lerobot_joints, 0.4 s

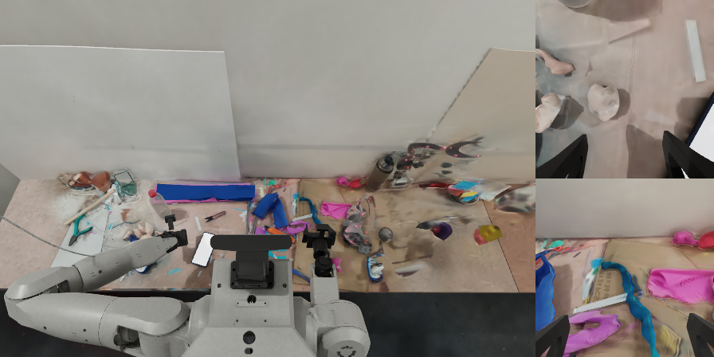R joints 30 -3 -3 126 -5 -26 -1, 452 -246 151, 94 -1 -35, -1 -100 -1, 89. L joints 51 80 -92 -121 114 9 -52, 414 371 89, 41 12 -90, 23 -97 -2, 58. Camera -93 -32 1436, 52 0 -85, 2 -100 1
{"right_j1.pos": 30.4, "right_j2.pos": -2.8, "right_j3.pos": -3.4, "right_j4.pos": 125.8, "right_j5.pos": -4.9, "right_j6.pos": -26.3, "right_j7.pos": -0.7, "right_grip.pos": 99, "left_j1.pos": 50.6, "left_j2.pos": 79.7, "left_j3.pos": -91.7, "left_j4.pos": -121.0, "left_j5.pos": 113.7, "left_j6.pos": 9.4, "left_j7.pos": -51.7, "left_grip.pos": 64}

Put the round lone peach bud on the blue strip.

{"right_j1.pos": 30.4, "right_j2.pos": -2.8, "right_j3.pos": -3.4, "right_j4.pos": 125.8, "right_j5.pos": -4.9, "right_j6.pos": -26.3, "right_j7.pos": -0.7, "right_grip.pos": 99, "left_j1.pos": 49.3, "left_j2.pos": 81.3, "left_j3.pos": -92.1, "left_j4.pos": -121.5, "left_j5.pos": 112.3, "left_j6.pos": 3.8, "left_j7.pos": -51.1, "left_grip.pos": 66}
